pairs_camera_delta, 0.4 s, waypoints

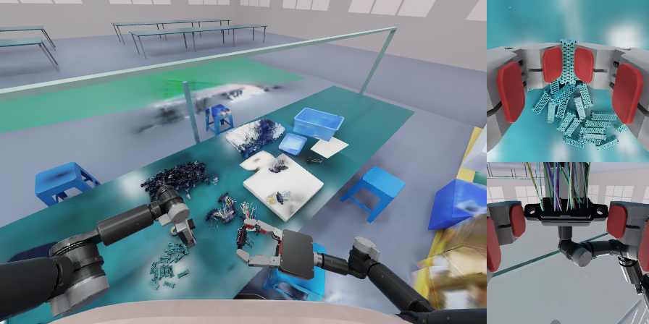R -6 293 637, -97 -21 13, -24 65 -72, 86. L -268 402 850, -2 71 70, 44 64 -63, 14. Base. Camera 953, 2 -71 -70

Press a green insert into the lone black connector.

R: position x=+0 y=+1 z=+0 rotation rx=-0.1 ry=-0.1 rz=+0.0 grip=-5 | L: position x=+23 y=-5 z=-10 rotation rx=-0.8 ry=-1.1 rz=-7.3 grip=-1 | base forward=+0 left=+0 turn_left=+0.0
